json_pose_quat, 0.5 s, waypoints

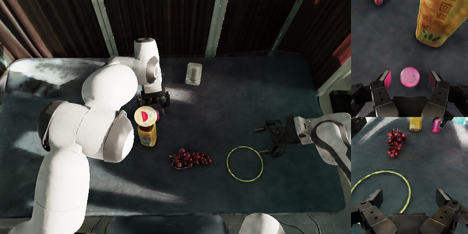R 438 -364 67, -5 83 -56, 100 6 0, 85. L 554 58 40, -44 -11 -89, -25 97 1, 62. Camera 21 -37 1142, 43 1 -90, 5 -100 1
{"right": {"position": [0.438, -0.364, 0.067], "rotation": [0.342, -0.607, -0.642, -0.320], "gripper": 0.085}, "left": {"position": [0.554, 0.058, 0.040], "rotation": [0.229, 0.125, -0.965, 0.027], "gripper": 0.062}}

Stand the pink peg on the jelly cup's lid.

{"right": {"position": [0.438, -0.363, 0.067], "rotation": [0.343, -0.606, -0.643, -0.320]}, "left": {"position": [0.554, 0.058, 0.039], "gripper": 0.022}}
